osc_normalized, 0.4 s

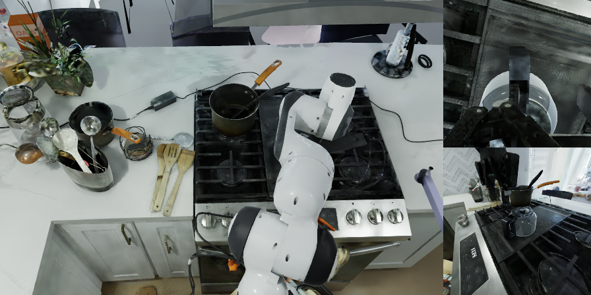R 230 -503 186, 0 1 -100, 43 90 1, 54. Camera -94 198 1206, 44 -39 -81, -66 -75 0

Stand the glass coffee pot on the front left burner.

[-0.010, -0.075, -0.015, 0.000, 0.004, -0.004, -0.31]
